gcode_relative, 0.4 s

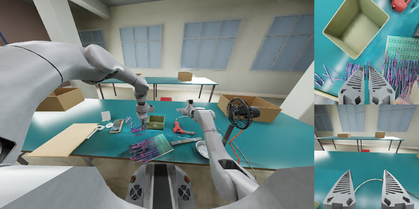R 513 -233 125, 90 0 -43, 0 -100 0, 119. L 322 138 48, 1 1 -100, -86 -51 -1, 12. Base. Camera -244 24 572, 89 0 -46, 0 -100 0

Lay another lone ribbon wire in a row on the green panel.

T2 G91 G1 X2.6 Y5.4 Z-7.7 A-0.6 B0.6 C1.1 S13.9
